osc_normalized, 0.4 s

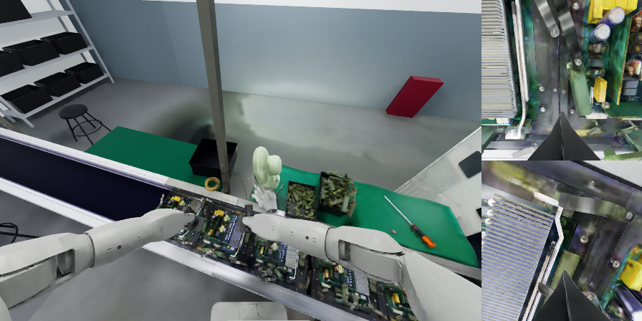R 494 8 25, 23 0 -97, 5 -100 1, 0. L 485 282 74, 16 -5 -99, -30 -95 0, 0. Base. Camera 159 58 968, 66 0 -75, 0 -100 0

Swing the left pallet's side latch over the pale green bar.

[-0.049, 0.041, 0.007, 0.013, 0.001, 0.004, 1.00, 0.000, 0.000, 0.000, 0.000, 0.000, 0.000, 1.00, 0.000, 0.000, 0.000]
